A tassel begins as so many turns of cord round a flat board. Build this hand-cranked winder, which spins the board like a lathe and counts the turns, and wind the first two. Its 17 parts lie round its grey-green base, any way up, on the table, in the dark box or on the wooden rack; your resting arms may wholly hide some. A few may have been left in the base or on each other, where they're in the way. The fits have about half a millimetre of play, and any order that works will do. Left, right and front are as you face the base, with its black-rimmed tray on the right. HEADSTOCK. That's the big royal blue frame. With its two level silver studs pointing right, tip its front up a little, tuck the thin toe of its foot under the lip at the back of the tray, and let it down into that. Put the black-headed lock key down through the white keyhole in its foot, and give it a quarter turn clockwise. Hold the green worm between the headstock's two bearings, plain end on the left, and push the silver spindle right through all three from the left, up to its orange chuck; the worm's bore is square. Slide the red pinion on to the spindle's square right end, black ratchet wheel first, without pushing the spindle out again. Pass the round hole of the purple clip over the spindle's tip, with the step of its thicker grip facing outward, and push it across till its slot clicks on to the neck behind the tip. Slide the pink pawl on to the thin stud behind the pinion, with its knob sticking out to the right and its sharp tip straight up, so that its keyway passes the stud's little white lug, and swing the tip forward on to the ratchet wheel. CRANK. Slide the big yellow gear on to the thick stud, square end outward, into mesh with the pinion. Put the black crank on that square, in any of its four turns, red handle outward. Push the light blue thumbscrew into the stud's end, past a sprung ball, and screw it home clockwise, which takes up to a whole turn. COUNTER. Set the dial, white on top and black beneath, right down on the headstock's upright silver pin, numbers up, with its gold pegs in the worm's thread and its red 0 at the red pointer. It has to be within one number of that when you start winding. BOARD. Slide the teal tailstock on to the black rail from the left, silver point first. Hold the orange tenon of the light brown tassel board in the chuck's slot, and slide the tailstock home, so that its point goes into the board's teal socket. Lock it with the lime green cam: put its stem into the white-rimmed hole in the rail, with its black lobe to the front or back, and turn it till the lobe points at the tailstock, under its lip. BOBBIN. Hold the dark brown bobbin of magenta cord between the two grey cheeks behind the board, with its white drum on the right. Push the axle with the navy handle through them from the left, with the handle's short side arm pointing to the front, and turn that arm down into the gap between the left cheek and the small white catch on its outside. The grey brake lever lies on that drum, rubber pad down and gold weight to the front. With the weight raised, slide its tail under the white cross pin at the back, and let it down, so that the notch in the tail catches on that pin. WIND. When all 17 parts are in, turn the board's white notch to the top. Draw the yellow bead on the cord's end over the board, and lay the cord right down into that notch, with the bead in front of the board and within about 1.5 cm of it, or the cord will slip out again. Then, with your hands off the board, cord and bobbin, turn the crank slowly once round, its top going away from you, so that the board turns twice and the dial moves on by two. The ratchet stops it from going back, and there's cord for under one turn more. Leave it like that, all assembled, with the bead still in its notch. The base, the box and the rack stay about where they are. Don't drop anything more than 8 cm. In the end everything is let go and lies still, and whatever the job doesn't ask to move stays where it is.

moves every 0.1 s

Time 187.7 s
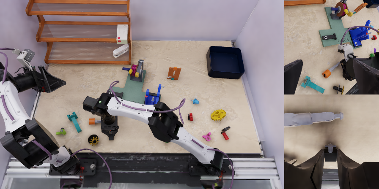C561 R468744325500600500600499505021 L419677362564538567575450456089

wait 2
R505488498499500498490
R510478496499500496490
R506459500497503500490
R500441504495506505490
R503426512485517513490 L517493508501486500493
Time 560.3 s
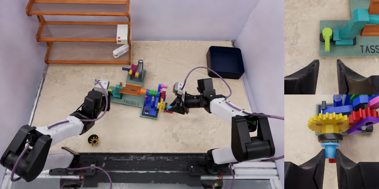C561 R536724352412546515521509597017 L461726367519551584598499479032

R498500492477498506490
R498500492477498506490
R498499492477499506490
R498499492477499506490
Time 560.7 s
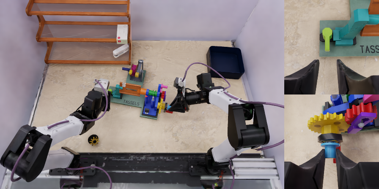C561 R536724352410544505521531593017 L461726367519551584598499479032

R498499492477499506490
R498498492477499506490
R498498492477499506490
R498497493477498506490
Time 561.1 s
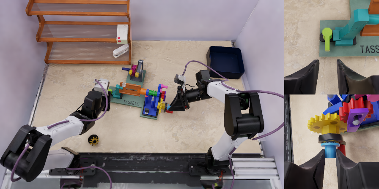C561 R536724352409540497520552583017 L461726367519551584598499479032

R498497493477498506490
R498496493478498507490
R498496493480499507490
R498496494480499507490
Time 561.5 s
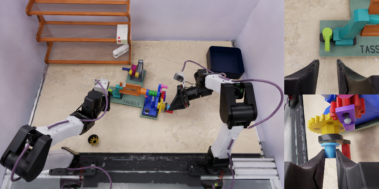C561 R536724352407535488518570569017 L461726367519551584598499479032

R498495494480499508490
R498495495480499508490
R498494494480499508490
R498493495480500507490
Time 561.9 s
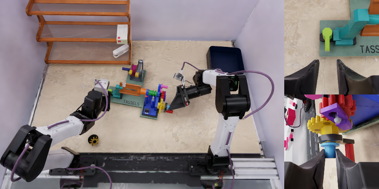C561 R536724352406528481514584553017 L461726367519551584598499479032

R498493496481500507490
R498493496480500508490
R498497499482501507490
R498500502483501507490
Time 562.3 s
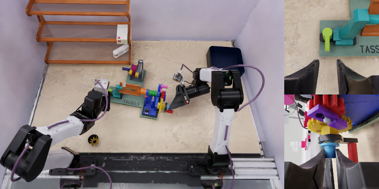C561 R536723352405519476510594534017 L461726367519551584598499479032

R498500502491501505490
R498500502497501504490
R498500502503501504490
R499500502504501503490
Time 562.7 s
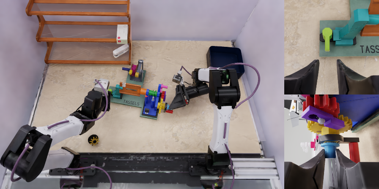C561 R536723352404516475509596526017 L461726367519551584598499479032

R498500502504501503490
R498500502503501503490
R498500502502501503490
R499500502
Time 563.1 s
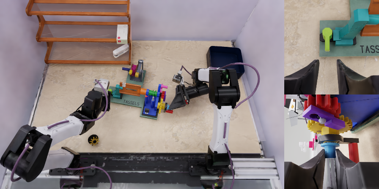C561 R536724352404515475507596528017 L461726367519551584598499479032

R499500502
R499500502
R499500502
R499500502
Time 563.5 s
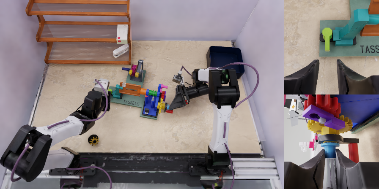C561 R536724352404514475507596528017 L461726367519551584598499479032

R499500502
R499499502501501500519
R499500502501501500519
R499500502501501500519
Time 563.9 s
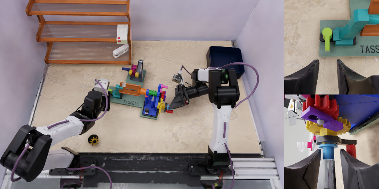C561 R535725352404514476506595531034 L461726367519551584598499479032

R500497500
R501496498496501499500
R501495498496500499500
R501496498497500500500
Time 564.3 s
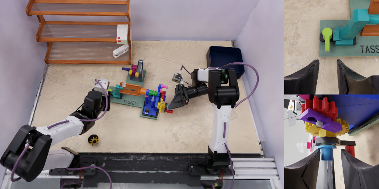C561 R535725353404514477506595531036 L461726367519551584598499479032

R509500497509497496500
R516503497520494493500
R518505500531493490500
R518503504540493487500
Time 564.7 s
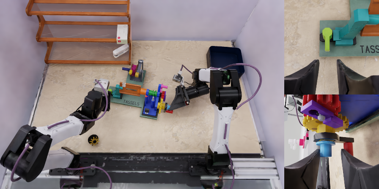C561 R537725352405521475508590543036 L461726367519551584598499479032

R514502508543495486500
R511503510543496486500
R508505512542497485500
R507506513541497485500
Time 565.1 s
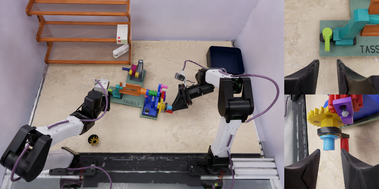C561 R539724352409538484515566574036 L461726367519551584598499479032

R505505513541498484500
R504503514541498484500
R504502515542499484500
R505501518542500484500
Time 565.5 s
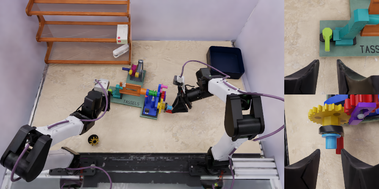C561 R539724351415553496518536592036 L461726367519551584598499479032

R505500519543501484500
R505498520543503484500
R505496521543504484500
R505494523544505485500
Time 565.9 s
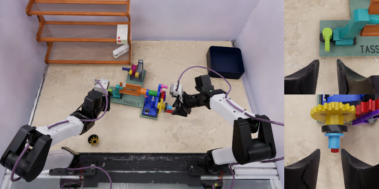C561 R539725350423562515518500598036 L461726367519551584598499479032

R506492525544507486500
R507490525544508486500
R507487526545509487500
R507482527546510487500
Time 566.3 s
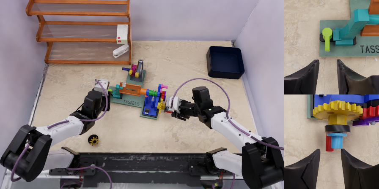C561 R540726349430562536516465592036 L461726367519551584598499479032

R508479528548511488500
R508475528549512489500
R507469527550512492500
R506463526551512494500
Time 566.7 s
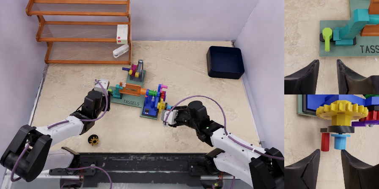C561 R540728349438554557511434574036 L461726367519551584598499479032

R502475518543509494500
R499487510534506494500
R499486510525505497500
R499478512520504501500
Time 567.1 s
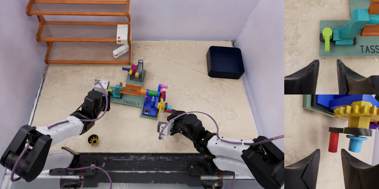C561 R539733348443549566502420560036 L461726367519551584598499479032

R497465519519506506500
R495465520516507507500
R493472516513506506500
R490472516512505506500
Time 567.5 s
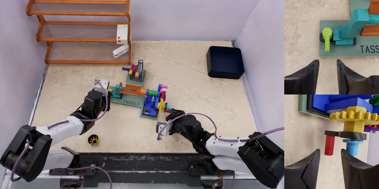C561 R538732349443546568501417556036 L461726367519551584598499479032

R492472516512505506500
R494471517512505507500
R496470517511506507500
R497470516511505507500
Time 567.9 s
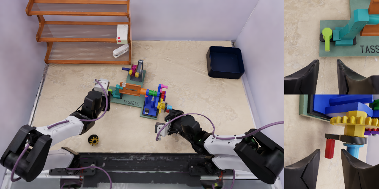C561 R537732349443545569501417556036 L461726367519551584598499479032

R497471516511505507500
R497471516511505507500
R497471515511505507500
R497472515510504507500
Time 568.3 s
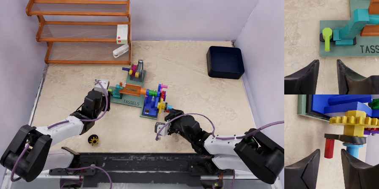C561 R537732349444545569501417555036 L461726367519551584598499479032

R497472514510504507500
R497473514509504507500
R496474512509503506500
R496475512509503506500
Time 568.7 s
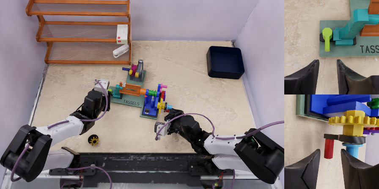C561 R537731349444545570502416555035 L461726367519551584598499479032

R496475512509503506500
R496476511509503506500
R496476511508503506500
R496476511508502506500
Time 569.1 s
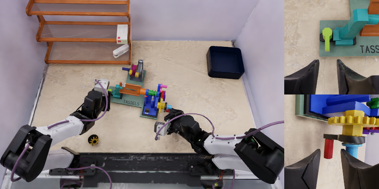C561 R537731349444544570502416555035 L461726367519551584598499479032

R496477511508502506500
R496477511508502506500
R496478510508501506500
R496478510508501506500
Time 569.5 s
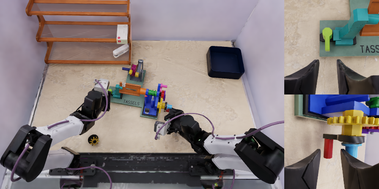C561 R537731350445544571503416554035 L461726367519551584598499479032

R496478509508501506500
R495479509508501505500
R494479507508500506500
R493480506507499506500
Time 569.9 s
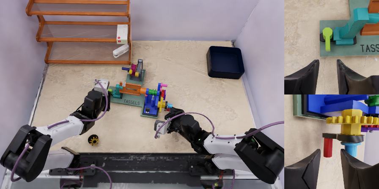C561 R537730351447544572504416554034 L461726367519551584598499479032

R493480506507499506500
R493480506507499506500
R492480506507499506500
R493480506507499506500
R493480506507499506500
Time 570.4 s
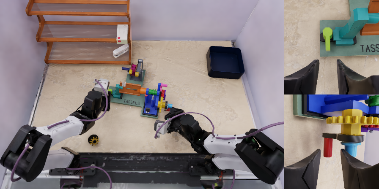C561 R538730351447544572503416554034 L461726367519551584598499479032

R493481506507499506500
R492481506507499506500
R492481506507499507500
R492481506507499507500
R500500500500500500500
hold
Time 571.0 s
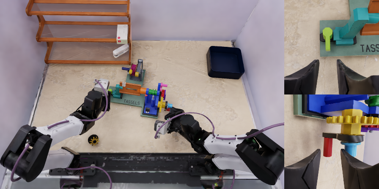C561 R538730351447545572502416554034 L461726367519551584598499479032

hold
hold
hold
hold
R505502494499500501500
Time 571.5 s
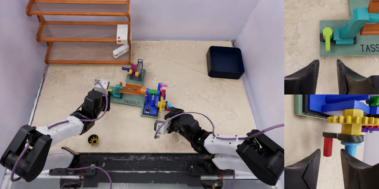C561 R538730351447546572501416554034 L461726367519551584598499479032

R509504490497501499500
R510505489
R511506487
R511507487
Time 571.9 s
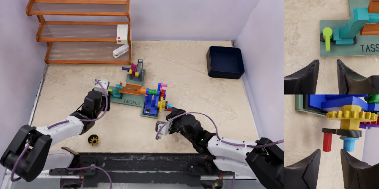C561 R540729349448547572500416555034 L461726367519551584598499479032

R512509487
R511504487499500502500
R510516479494498500500
R511558469481495491500
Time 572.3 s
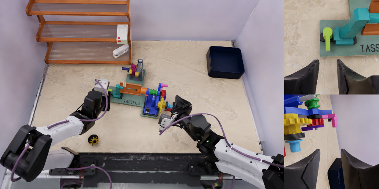C561 R540704354447515584520406529036 L461726367519551584598499479032

R509584467473493485500
R507601469468493481500
R506605470467492479500
R505605469467492480500
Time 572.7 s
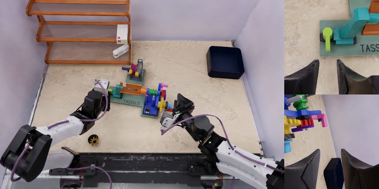C561 R541702354448512584521406526036 L461726367519551584598499479032

R506604469467492480500
R506598469469492482500
R507588470472493483500
R507571474477494486500
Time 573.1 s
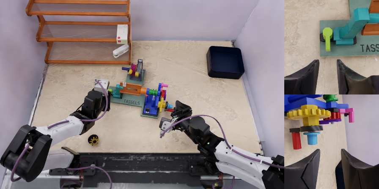C561 R541716350447528580512409541036 L461726367519551584598499479032

R506552480482496489500
R507537486487498491500
R507525490491499493500
R506518493494500494500
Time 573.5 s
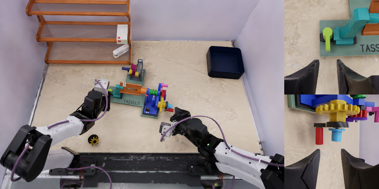C561 R542725347446539574507414551036 L461726367519551584598499479032

R505512496496500495500
R504506498498501497500
R503502500
R502499501
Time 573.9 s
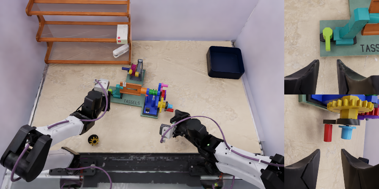C561 R543728345447544572503416554036 L461726367519551584598499479032

R501497502
R500496502
R500497502
R500497502
R500497502
R500497502
R500497502
R500497502
R496490506505499502500
R493482510508499504500
